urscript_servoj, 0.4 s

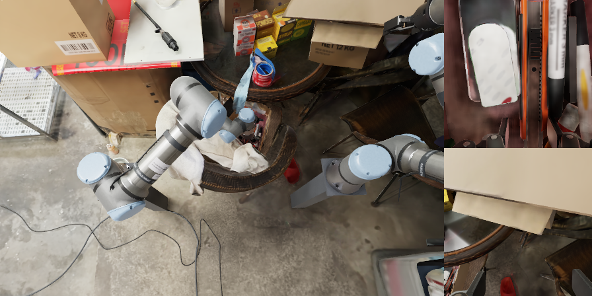R joints -72 -53 -112 -78 81 16, 371 -544 755, 46 -1 -89, -1 -100 1, 87. L joints -140 -160 -90 -19 84 -29, 292 -115 25, -6 -9 -99, -35 -93 11, 43. Camera -247 24 1377, 35 1 -94, -2 -100 -2
servoj([-1.2536, -0.9326, -1.9564, -1.3687, 1.4114, 0.2797]) # right
rq_move(2) # right
servoj([-2.4361, -2.7871, -1.5730, -0.3234, 1.4671, -0.5138]) # left
rq_move(129) # left

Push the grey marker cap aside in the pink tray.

servoj([-2.4363, -2.7903, -1.5685, -0.3243, 1.4667, -0.5138]) # left
rq_move(142) # left
